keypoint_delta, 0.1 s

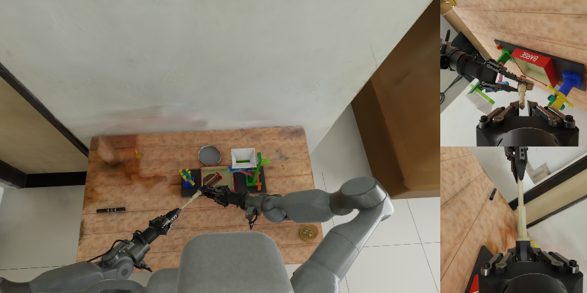R -67 1134 355, -92 24 31, -6 -86 50, 25. L -159 1088 261, 63 33 70, -71 62 34, 16. Camera 1272, 0 90 44, 100 0 0

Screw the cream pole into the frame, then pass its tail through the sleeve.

R501501502498478512501521487 L500500499504499496498504500
